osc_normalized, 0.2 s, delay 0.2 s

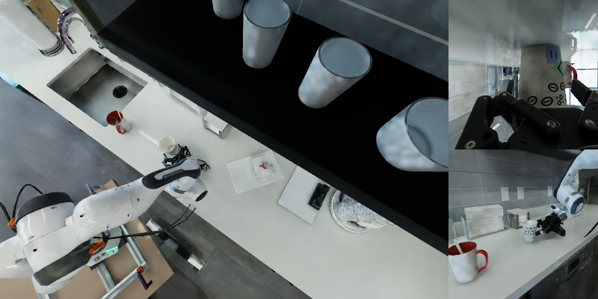R 551 142 57, 4 94 -34, -100 5 1, 88. Camera 593 -266 982, 19 23 -95, 78 -63 0

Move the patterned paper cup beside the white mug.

[0.000, 0.030, -0.003, 0.000, 0.000, 0.000, -1.00]
